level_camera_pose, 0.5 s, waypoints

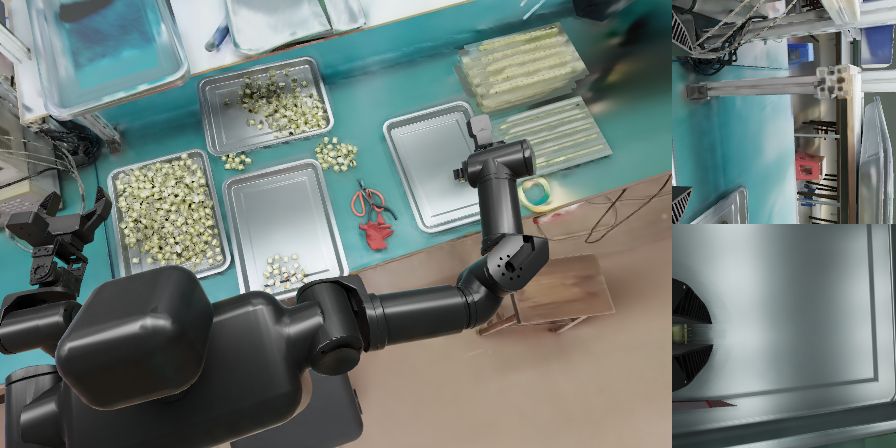R 362 1040 464, -7 95 30, 97 0 23, 16. L -582 833 338, -13 27 95, 99 -1 14, 94. Camera 1062, 0 96 29, 100 0 0
R591760366493595530597500523016 L354708334487527595599499514094

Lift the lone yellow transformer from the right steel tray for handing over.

R585750364486593534596504527000 L355708335487527595599498514094
